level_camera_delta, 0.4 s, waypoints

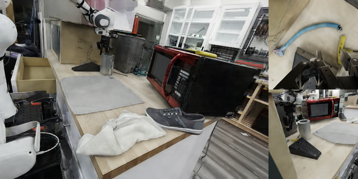R -236 181 1137, -12 96 24, 96 17 -23, 38. Camera 310, 7 37 93, 98 -18 0

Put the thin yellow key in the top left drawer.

R525584524492498481499
